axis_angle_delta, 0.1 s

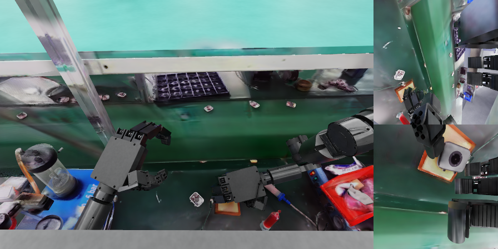R 317 -159 71, 25 2 -97, -27 -96 -9, 39, tips -58 -62 139, -72 -122 139, -35 -109 117, -6 -90 64. L 318 77 328, 21 -58 -79, 97 7 21, 68, tips -58 73 136, -70 148 128, -48 173 130, -11 105 32. Base. Camera 59 2 755, 66 1 -75, 0 -100 0

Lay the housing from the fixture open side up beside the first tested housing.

right position: 0.0 0.0 0.2; gripper: 3.5; thumb: 0.0 0.0 0.0; index: 0.0 0.0 0.0; middle: 0.0 0.0 0.0; ring: 0.0 0.0 0.0
left position: 0.0 0.0 0.0; rotation: -0.94 0.08 0.34 0.1; gripper: 7.0; thumb: 0.0 0.1 -0.1; index: 0.0 -0.1 0.0; middle: 0.0 -0.1 0.0; ring: 0.0 0.0 0.0
base: 0.0 0.0 0.0
